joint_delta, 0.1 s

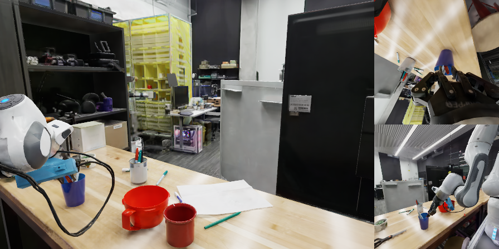R joints -15 -13 64 -168 2 197 -2, 339 323 115, 50 30 -81, -72 66 -19, 31. Camera -38 -386 442, 82 53 -21, 54 -84 -1

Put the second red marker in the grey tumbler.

R498507502505500499499499
